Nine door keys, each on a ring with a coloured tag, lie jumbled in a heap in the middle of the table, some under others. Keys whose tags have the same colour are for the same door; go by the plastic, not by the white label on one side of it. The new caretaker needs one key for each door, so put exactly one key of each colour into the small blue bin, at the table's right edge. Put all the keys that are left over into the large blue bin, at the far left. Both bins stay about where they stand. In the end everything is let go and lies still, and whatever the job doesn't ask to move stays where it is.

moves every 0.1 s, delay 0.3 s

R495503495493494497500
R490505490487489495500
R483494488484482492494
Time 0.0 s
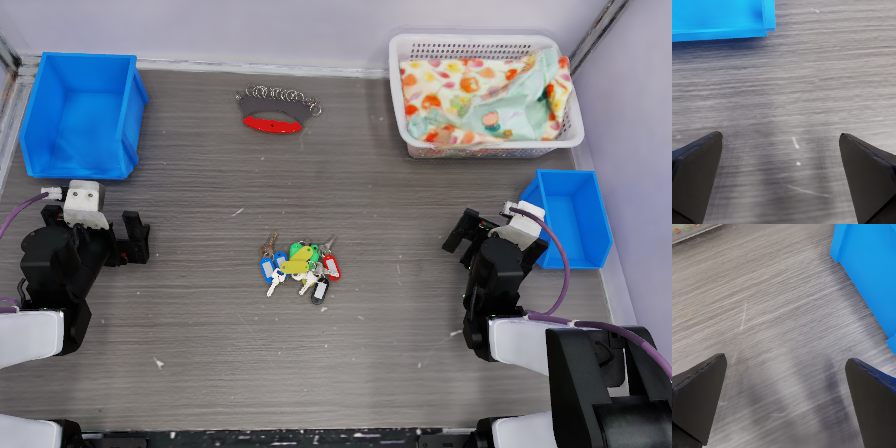C565 R582702340536535586592503460089 L420705342508539592600497493089

R478479490485477491494
R472466496487473489492
R467462499488471488495
R460470498487469487492
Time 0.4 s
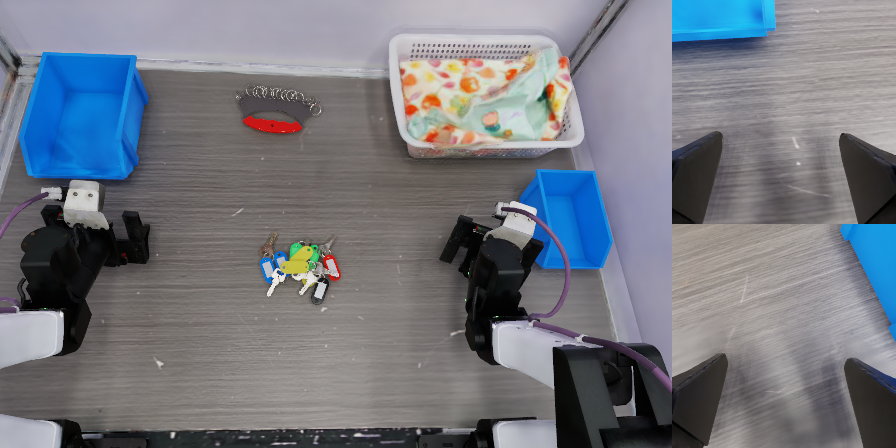C565 R580704336530544585595496469086 L420705342508539592600497493089

R456478495486469487495
R454487493486469487493
R453491493487469487495
R454493493488469487492
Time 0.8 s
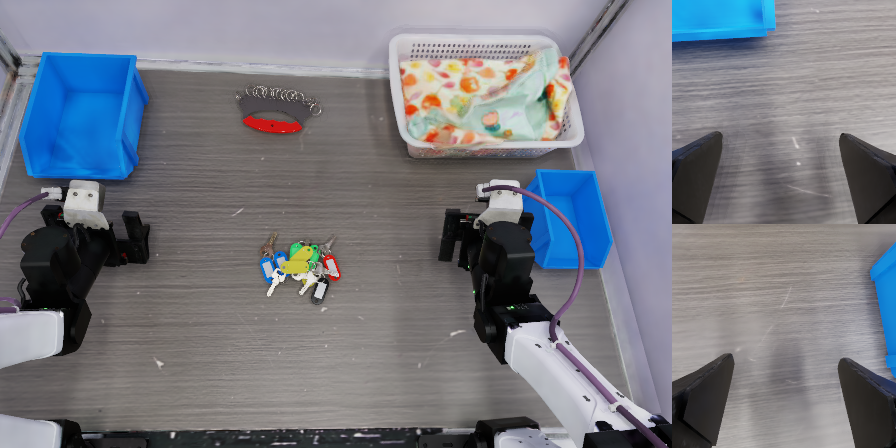C565 R571692337512549586599484495077 L420705342508539592600497493089

R455493493488470487495
R453495493487470487492
R451498492486471487495
R447499491486471487492
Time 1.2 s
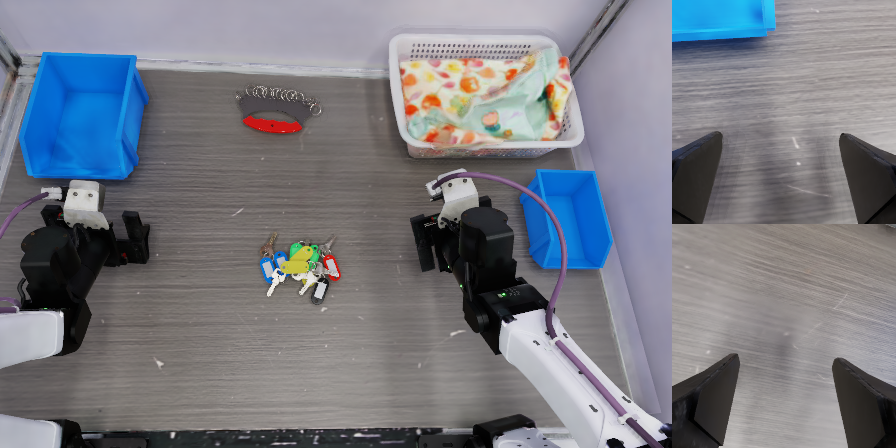C565 R557690335493559580593474527069 L420705342508539592600497493089

R444499490486471487495
R441499488486470487492
R439498487486470487495
R443498486486470487492
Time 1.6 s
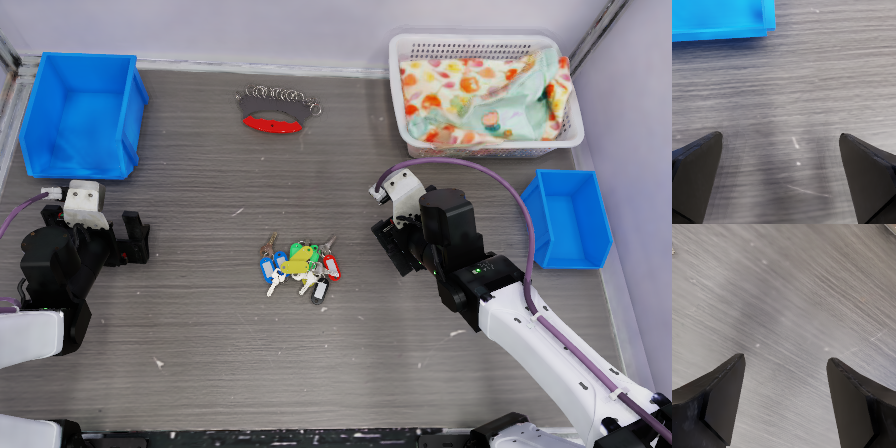C565 R539689333478573565574469559059 L420705342508539592600497493089

R448498486485470487495
R446500485485470487492
R442501483484470487495
R441503483485469487493
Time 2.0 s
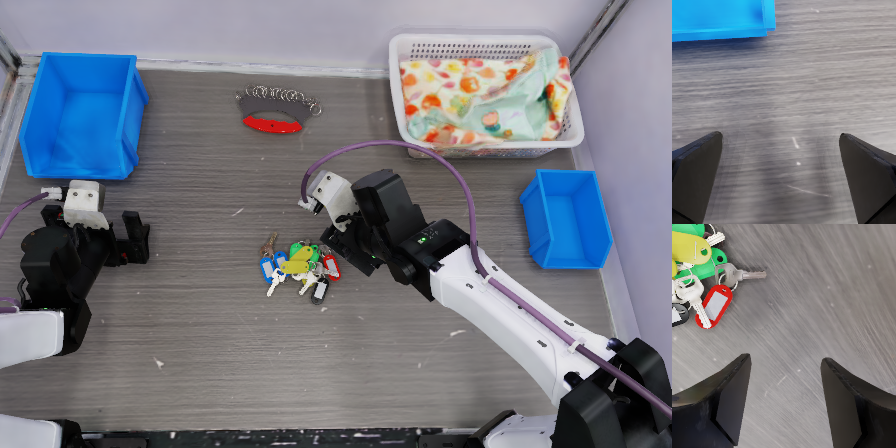C565 R521689331471582550552470580052 L420705342508539592600497493089

R444504483485469487495
R460504487487474489494
R472504490489479491500
R484505491490487493500
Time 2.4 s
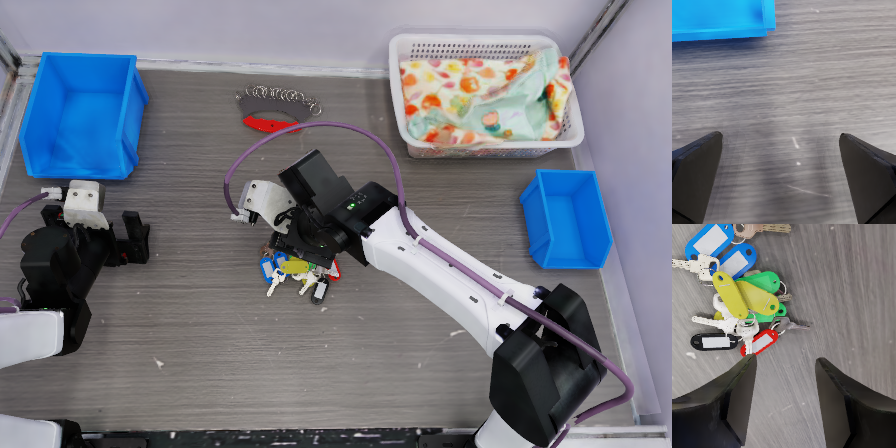C565 R501690330469590530523477594044 L420705342508539592600497493089

R487504492492492494500
R488503494494496496500
R489503494496497498500
R493501494497498499500
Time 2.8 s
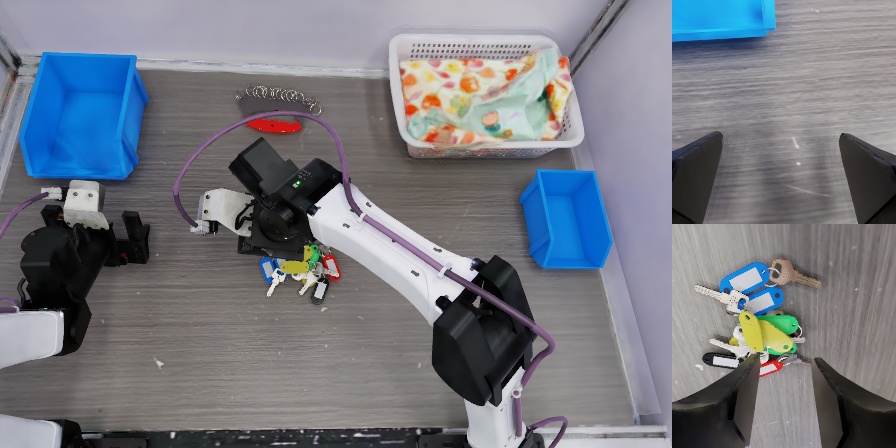C565 R490692330473595516503484599040 L420705342508539592600497493089

R496499496497498500500
R497496497
R497496497
R497497497
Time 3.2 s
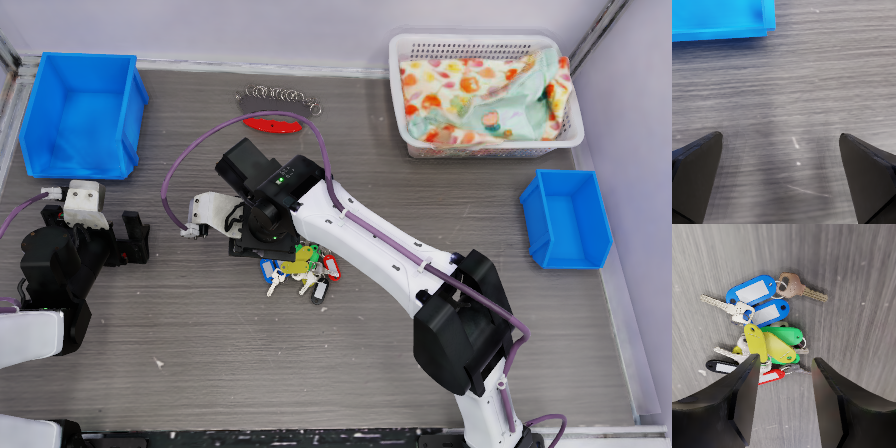C565 R488694329475596513501486599040 L420705342508539592600497493089

R497497497
R498498497
R499499497
R500500498
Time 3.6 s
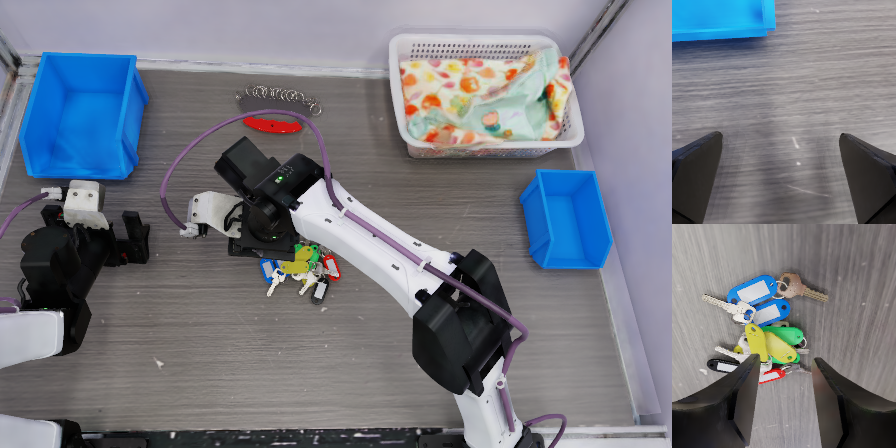C565 R488693329475596513501487599040 L420705342508539592600497493089

hold
hold
hold
hold
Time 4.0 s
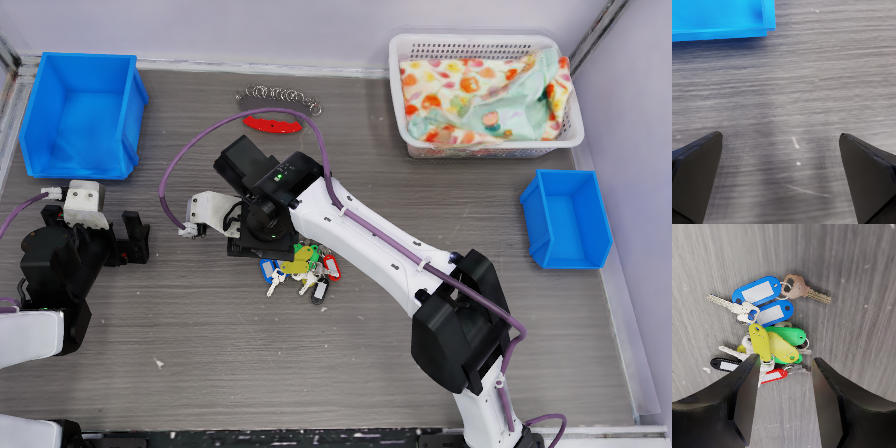C565 R487693328475596511500489599040 L420705342508539592600497493089

R503508502509502498500
R507515503517502497500
R514525495516502494494
R516518491514501494494
R509506499511501498500
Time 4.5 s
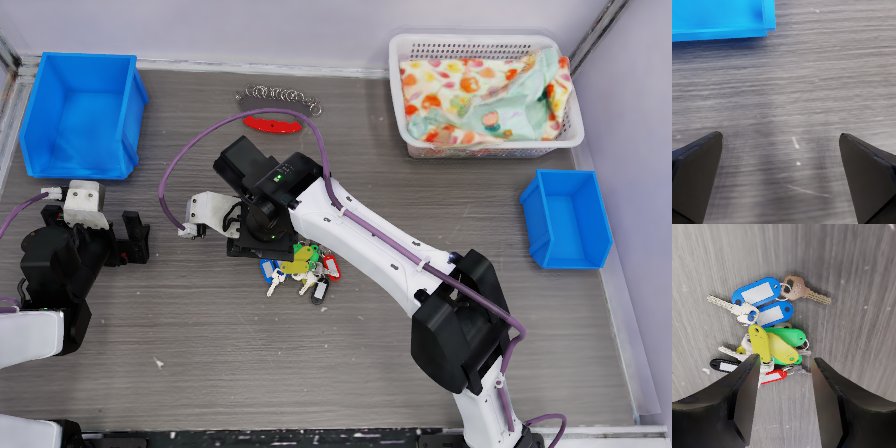C565 R488695328476596512499487599039 L420705342508539592600497493089

R506503502507502499500
R505503504504503499500
R506506503502502498500
R507510501501502497500
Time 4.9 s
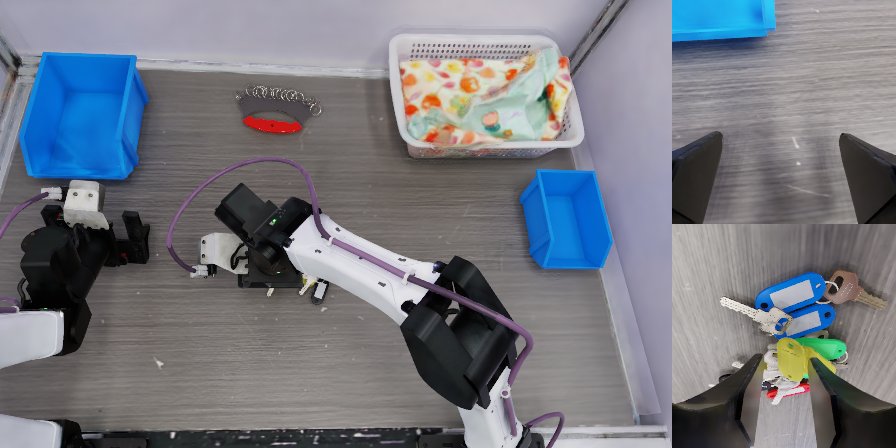C565 R492706322485597516495483598034 L420705342508539592600497493089

R508514501501502496500
R508515500500502496500
R508515500500502496500
R508512500501502496500
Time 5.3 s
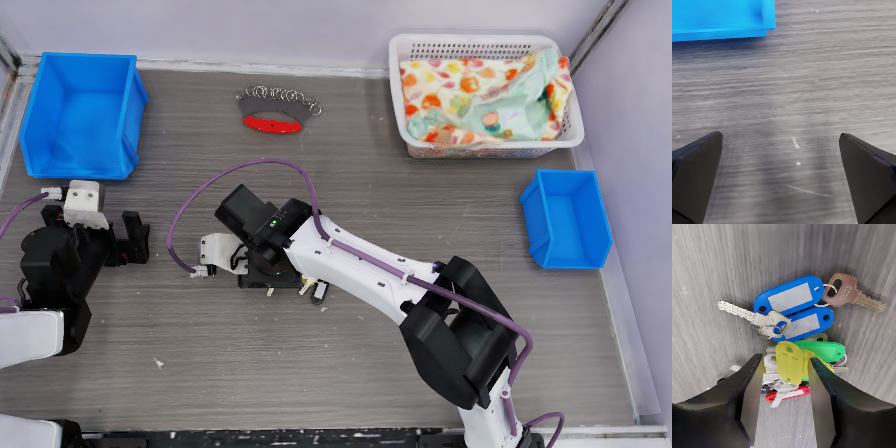C565 R492707322485597517495483598034 L420705342508539592600497493089

R508509501501502497500
R508508501501502497494
R508508500501502497494
R508508500501502497489
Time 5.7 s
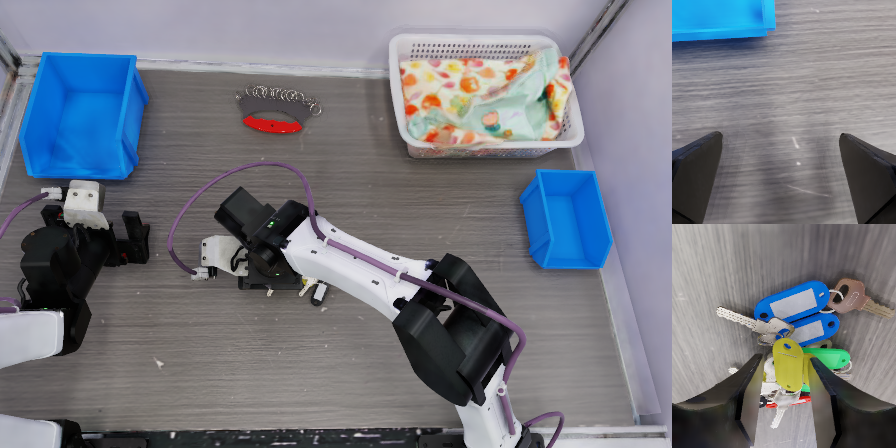C565 R492709322486598516495483598034 L420705342508539592600497493089

R508508500501502497489
R508508499500502497489
R507507498499502497489
R507507497499502498494
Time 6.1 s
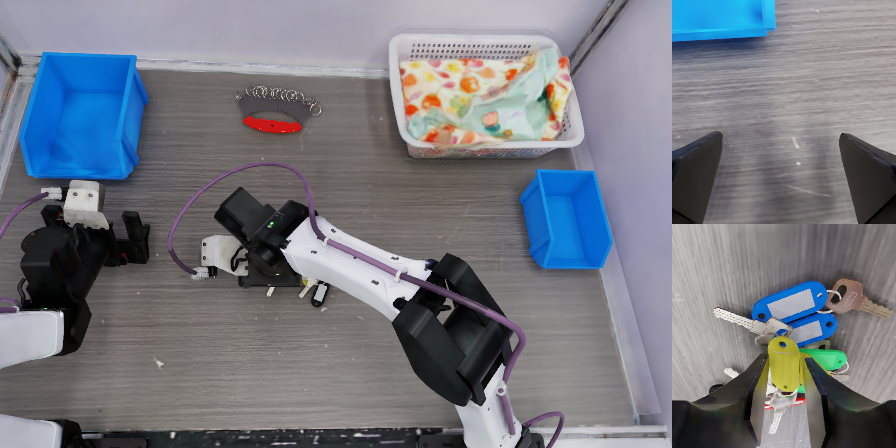C565 R492709323486597518495482598022 L420705342508539592600497493089

R506506496498501498494
R505504495498501499494
R504502495498501499504
R504500496
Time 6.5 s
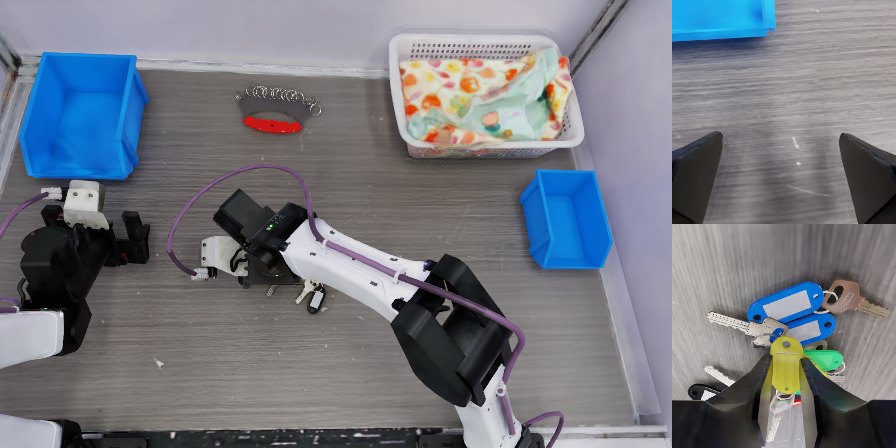C565 R492709323487597519495480598021 L420705342508539592600497493089

R504498496498501500500
R503493497499501501500
R502489498500501502500
R501482498501501504500
R500475499502501505500
R499461501505501508500
R496448503507501511500
R494438505509501513500
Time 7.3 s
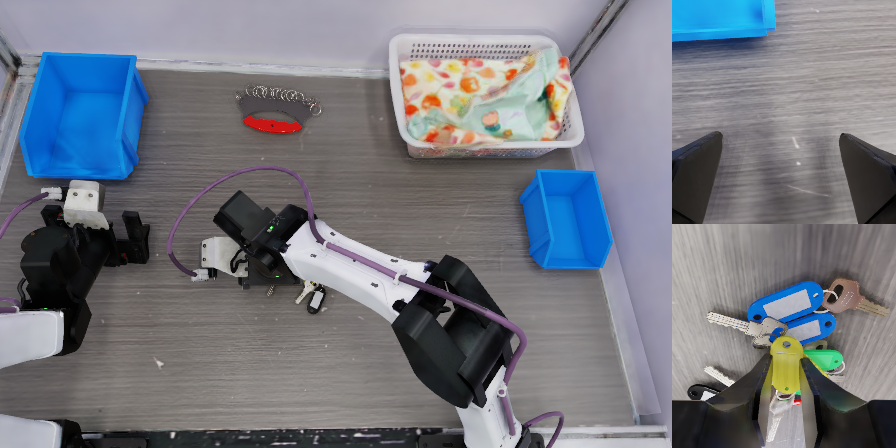C565 R493709323487597520495479598021 L420705342508539592600497493089

R492432506510501515500
R493440506509501513500
R495449504508500511500
R496462504506500509500
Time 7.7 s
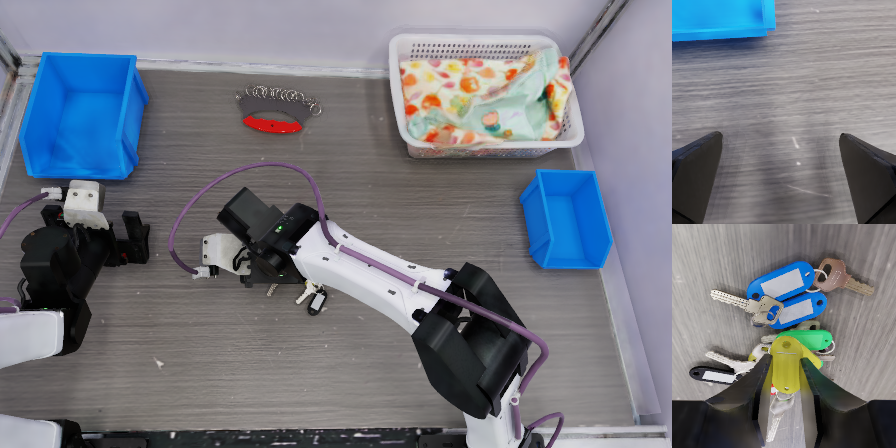C565 R493702323483596524497476597021 L420705342508539592600497493089

R496469503504500507500
R496473503504500507500
R496474503504500506500
R496474503504500506500
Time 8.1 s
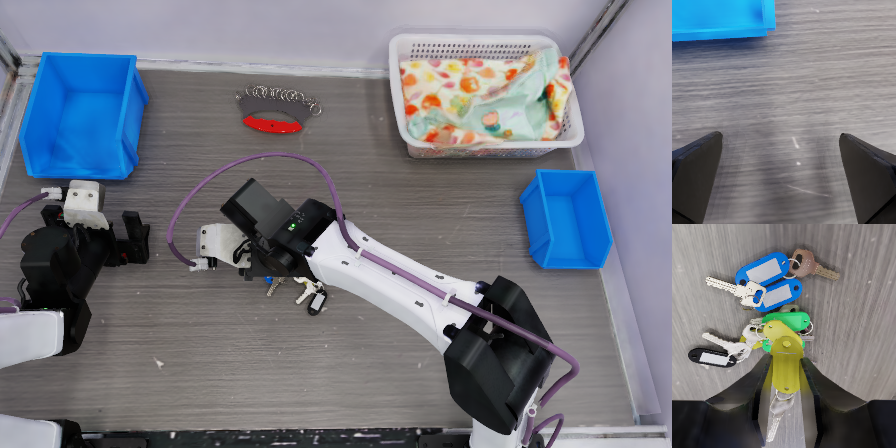C565 R492694323478593528498471596021 L420705342508539592600497493089

R496474503504500506500
R496476503503500506500
R496481503503500505500
R496489503501500503500
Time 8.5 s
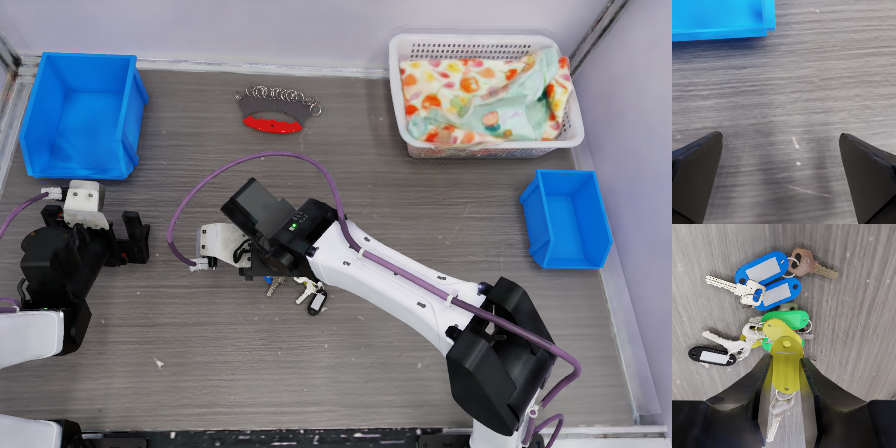C565 R492692323477593529499470595021 L420705342508539592600497493089

R496496503
R497499503
R499502502
R500505500
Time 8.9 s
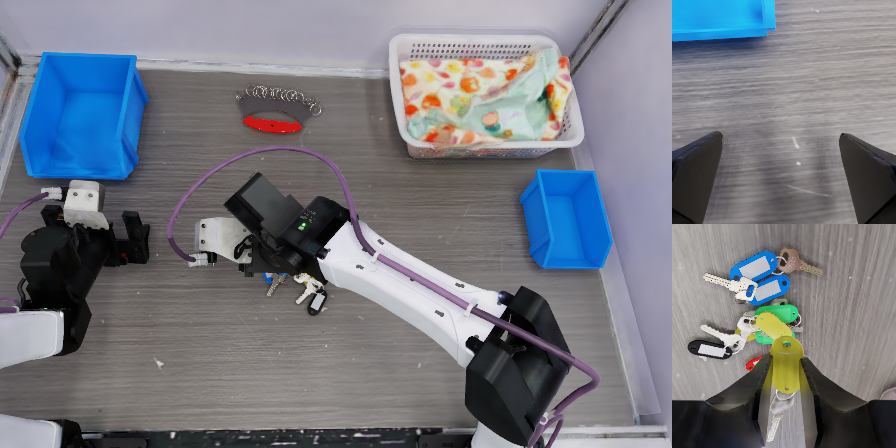C565 R491687324473591531500468595021 L420705342508539592600497493089

R500505500
R500505500
R500505500
R500505500
R500505500
R500504500
R500504500
R500502500
hold
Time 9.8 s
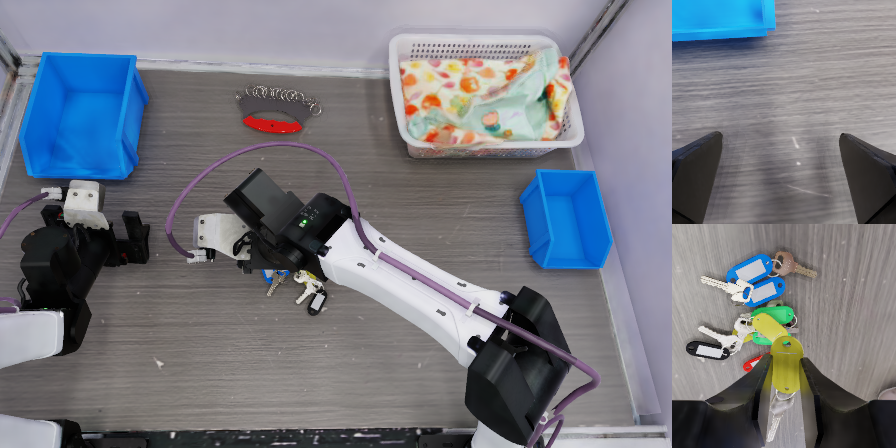C565 R491686324472591531500468595021 L420705342508539592600497493089

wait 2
R513495502500506502500 L504502490491501501495
R526491505500511503500 L508505481482502502495
R551483509500519504500 L517486478477504504488
R571473511501525506500 L526464481477507506491
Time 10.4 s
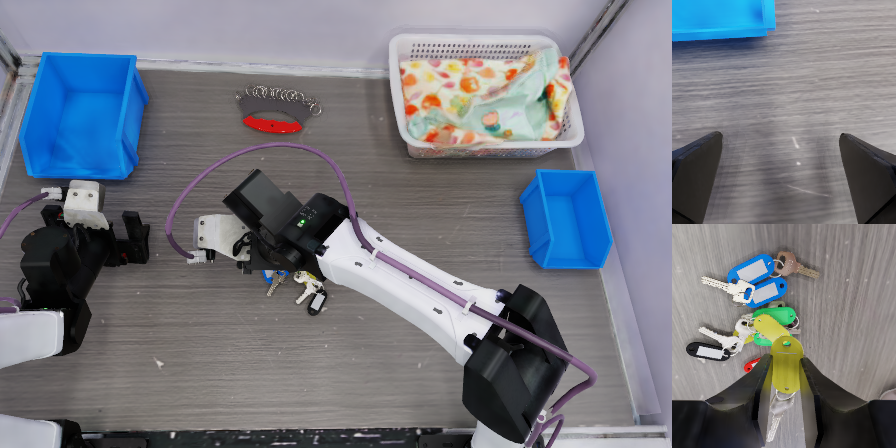C565 R491687324473591531501468595021 L420705342508540591600497493088

R582463511502528508500 L537464478474509507483
R584461511503528508500 L542478468469509508488
R582467509502527507500 L547503460464509509481
R581477507500526507500 L549514457462508509488
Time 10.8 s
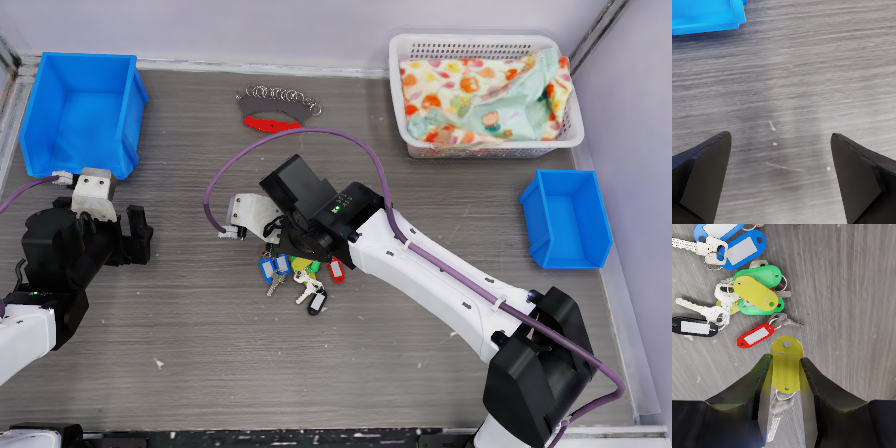C565 R506685329477591534519470593021 L426697339512552585599497487075

R580483507499526507500 L554515460466506509483
R581485507499526507500 L559511463470505508490
R580486507500526507500 L564508463473505507485
R578487508501526508500 L566506465475506507491
